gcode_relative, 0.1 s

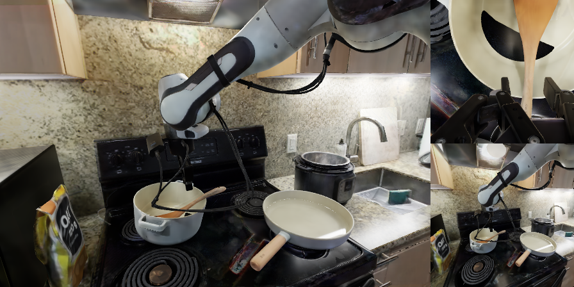R 624 234 159, 2 -9 -100, 99 -15 3, 44. Camera 11 438 464, 86 -44 -26, -46 -89 -3

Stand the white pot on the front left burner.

G91 G1 X-8.0 Y4.3 Z-1.3 A1.2 B-0.7 C1.3 S44.3
